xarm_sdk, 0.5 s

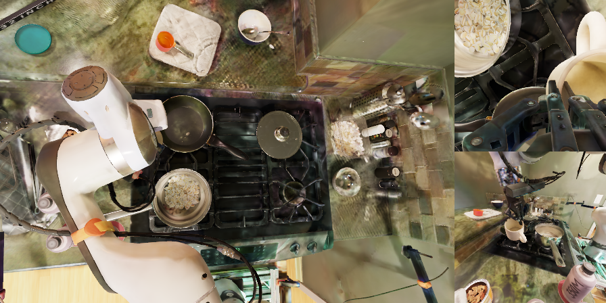R 549 278 208, -16 -19 -97, 50 83 -25, 9. Camera 444 216 929, 13 -23 -96, -1 -97 23
arm.set_servo_cartesian([549.1, 278.0, 208.1, -165.6, -2.3, 148.4])
arm.set_gripper_position(86)

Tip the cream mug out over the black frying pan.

arm.set_servo_cartesian([509.5, 352.1, 162.4, -174.3, -17.6, 159.8])
arm.set_gripper_position(2)
